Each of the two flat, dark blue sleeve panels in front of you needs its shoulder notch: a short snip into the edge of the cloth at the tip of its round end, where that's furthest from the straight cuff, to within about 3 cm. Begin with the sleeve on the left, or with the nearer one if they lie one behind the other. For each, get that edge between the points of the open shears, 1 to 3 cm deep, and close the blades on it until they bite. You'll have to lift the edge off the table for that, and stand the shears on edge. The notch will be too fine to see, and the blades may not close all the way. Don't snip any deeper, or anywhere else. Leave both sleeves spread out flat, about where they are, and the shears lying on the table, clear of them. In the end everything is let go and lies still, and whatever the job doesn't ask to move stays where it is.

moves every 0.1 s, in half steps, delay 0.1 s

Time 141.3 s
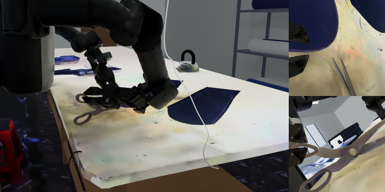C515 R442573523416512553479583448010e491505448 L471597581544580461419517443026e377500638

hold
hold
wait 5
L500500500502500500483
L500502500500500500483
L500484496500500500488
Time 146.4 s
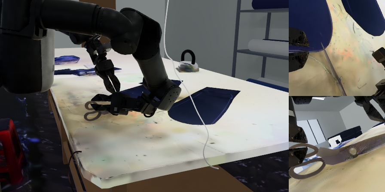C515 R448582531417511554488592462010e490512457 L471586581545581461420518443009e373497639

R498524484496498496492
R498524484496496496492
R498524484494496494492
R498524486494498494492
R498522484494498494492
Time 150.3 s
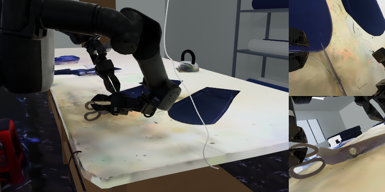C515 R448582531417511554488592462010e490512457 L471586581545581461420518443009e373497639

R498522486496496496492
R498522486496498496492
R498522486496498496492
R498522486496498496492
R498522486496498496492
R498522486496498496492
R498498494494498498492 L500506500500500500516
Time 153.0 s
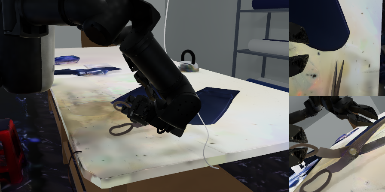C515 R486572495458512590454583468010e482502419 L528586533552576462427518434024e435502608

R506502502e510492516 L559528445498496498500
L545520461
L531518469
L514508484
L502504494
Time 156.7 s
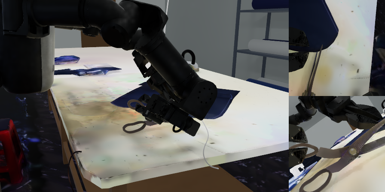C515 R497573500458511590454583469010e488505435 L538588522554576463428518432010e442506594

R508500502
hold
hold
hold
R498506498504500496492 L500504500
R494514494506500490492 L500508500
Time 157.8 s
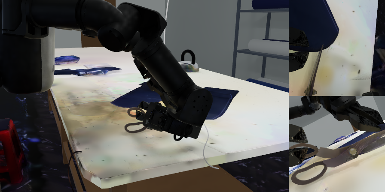C515 R496580499459510591469592475010e487508432 L538590523554575463429517432010e442507594

R492524494 L500504498
R488528488494498500492
R482530484492498500491
R482528484492496500491 Le498510500
R484526484492496500491 Le498510500
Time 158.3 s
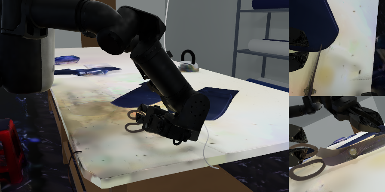C515 R496581499460509591469592477010e486509432 L538590523554576463429518432010e442508594

R484526484492496500492
R484526484492496500492
R484526484492496500492
R484526484492496500492
R484526484492496500492
R484526484492496500492
R484524484492496500492
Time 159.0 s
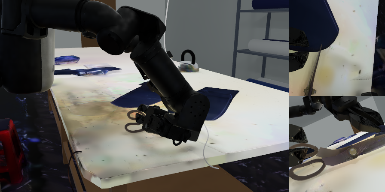C515 R496581499460509591469592477010e486509432 L538590523554576463429518432010e442509594

R484524484492496500492
R494502494492498504492 L498506500500500500515
R502480502494498508492 L498512500500500500515
R506466506492500516492 L500508502500500500512
R510458510489502524492 L502500506500498500505
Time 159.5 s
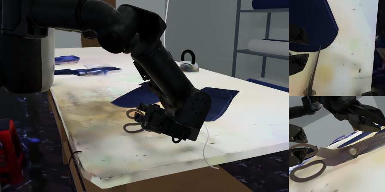C515 R496578499459510590462588473010e486507431 L537591522554575462428517433023e442509594

R488468500492502518492 L504484506
R466478489496502512492 L504470506
R441492475498502504492 L498466518
R429502472502500496492 L489472532
R421524472498498480492 L477472550
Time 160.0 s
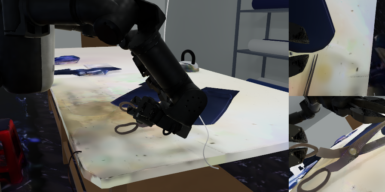C515 R486575496459511590455584469010e483501422 L535586524553575462428517432024e440507598

R416542478493496464492 L469464555
R428536486483496464492 L467458561
R438526495475494467492 L465458563
R460512509467496473492 L463458565
R466510513460498479492 L463458565
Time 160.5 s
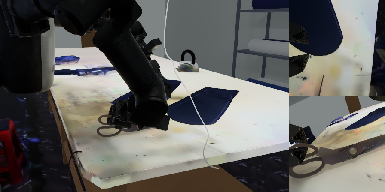C515 R469585493462542583483585450010e468495402 L525577537553576462428517432024e431501612

R474510515458500481492 L463458563
R482510520458500481492 L463458561
R486510520458498481492 L469462553
R488512520458498481492 L475468545
R488512522458500483492 L481478534
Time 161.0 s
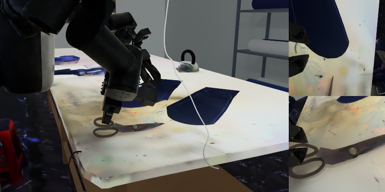C515 R466590496474577558496559419010e461492396 L516568550554575462428517432024e421496623

R486512520458498483492 L487484526
R484516514456496483492 L496490514
R484520510456496483492 L500494508
R482522508456494483492 L502498504
R484524506458494485492 L502500506
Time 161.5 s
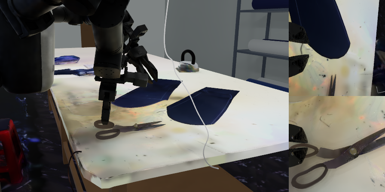C515 R466595499487596526501527404010e474485409 L514566553554575462429517432024e417495626

R484520504466496487492e558512595 L502500506
R488516500472496489492e539530571 L502500506
R488512500480498494492 L502500504
R490508500486498498492
R492504496492498500492e506520508
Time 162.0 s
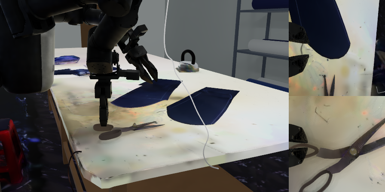C515 R465599500497600501505501400010e487486429 L514566553554575462429517432024e417495626

R496502496e500520494
R498502498
R498502496
R498500494
R498500496
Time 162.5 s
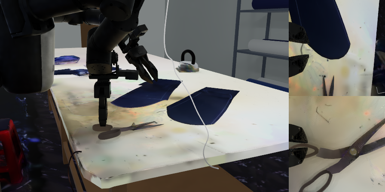C515 R464599500497600499505499400010e488488431 L514566553554575463429517432024e417495626

hold
R500500498500502500514
R500500498500502500509
R500500500500500500506
hold
hold
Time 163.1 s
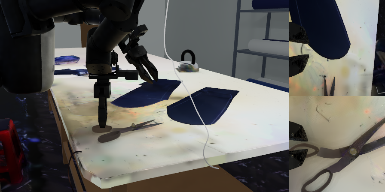C515 R464599500497600499505499400017e487488430 L514566553554575463429517432024e417495626

hold
R500488500
R500476500
R502456502
R504440504e483504460
R506438506e481512458
R502444506
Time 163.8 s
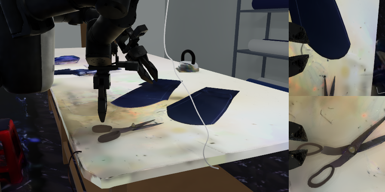C515 R464589499498600498505498400017e485487426 L514566553554575463429517432024e417495626

R500458504
R504468504
R502484502e494512488
R502494502e496516492
hold
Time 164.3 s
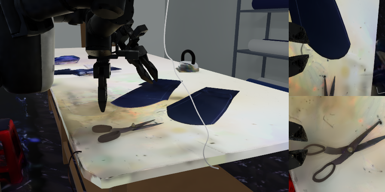C515 R464582500498600498505499400017e483487421 L514566553554575463429517432024e417495626

hold
hold
hold
hold
hold
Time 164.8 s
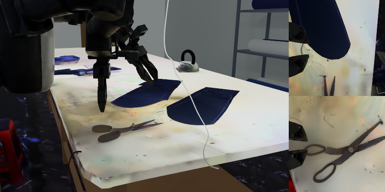C515 R464582500497600499505499400017e483488421 L514566553554575463429517432024e417495626

hold
hold
hold
hold
hold
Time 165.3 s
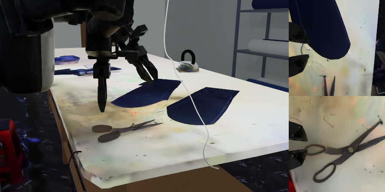C515 R464582500497600499505499400017e483488421 L514566553554575463429517432024e417495626

hold
hold
hold
hold
hold
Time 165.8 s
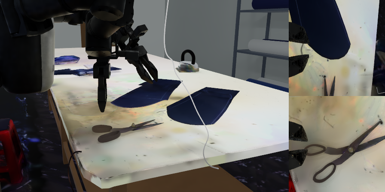C515 R464582500497600499505499400017e483488421 L514566553554575463429517432024e417495626

done
